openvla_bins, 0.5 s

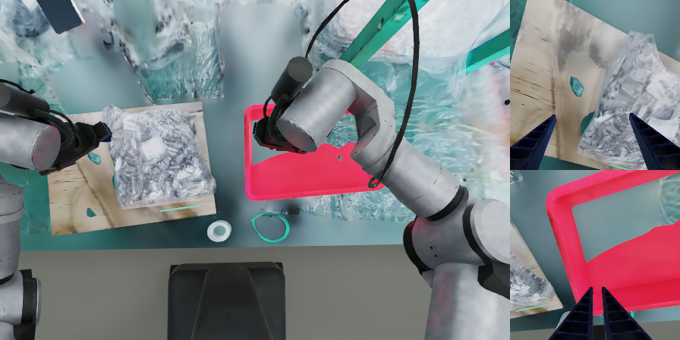R 45 -51 729, -17 7 98, 97 17 15, 12. L -367 -44 727, -10 -4 99, 83 -55 6, 88. Camera 849, 10 -8 -99

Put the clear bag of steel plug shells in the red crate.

90 116 134 119 103 193 27 128 130 130 121 151 61 213
